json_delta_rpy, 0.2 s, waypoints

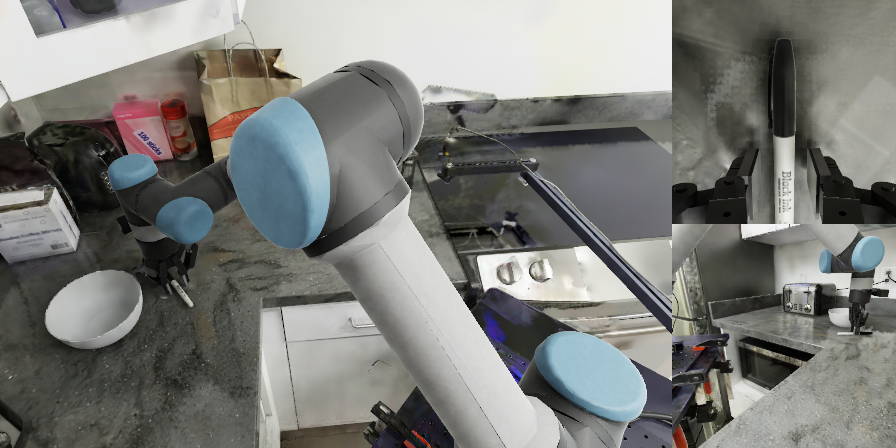R 711 142 22, -1 1 -100, -17 -99 -1, 27. Camera 77 386 723, 46 -58 -67, -78 -62 0

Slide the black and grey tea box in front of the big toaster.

{"arm": {"position": {"x": -0.7, "y": 0.3, "z": 56.6}, "rotation": {"roll": -0.2, "pitch": -0.3, "yaw": 0.0}, "grip": 0.79}}
